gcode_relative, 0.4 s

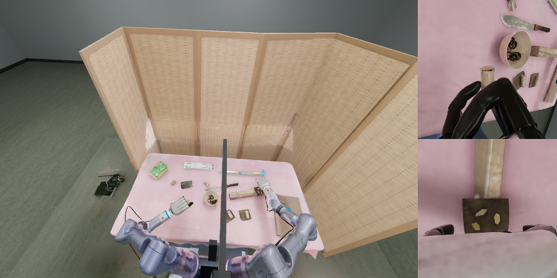R 526 -342 86, 1 1 -100, 96 30 1, 88, tips -14 75 133, -21 149 138, -28 80 91, -40 81 72, -56 80 65. L 339 179 126, 22 -54 -81, 28 -76 59, 20, tips 28 95 108, 52 117 129, 42 81 77, 52 80 59, 66 80 48. Camera -103 27 1233, 69 4 -72, 8 -100 2

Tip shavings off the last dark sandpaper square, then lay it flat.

T1 G91 G1 X-1.0 Y-4.5 Z-4.2 A-0.2 B0.1 C0.2 S96.0
T2 G91 G1 X0.0 Y0.0 Z0.0 A0.0 B0.0 C0.0 S0.0
